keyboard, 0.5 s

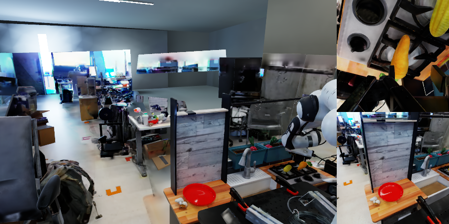R 873 610 1162, 32 89 32, -71 0 71, 56. Camera 691, 0 24 97, 100 0 0

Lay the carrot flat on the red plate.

> r1
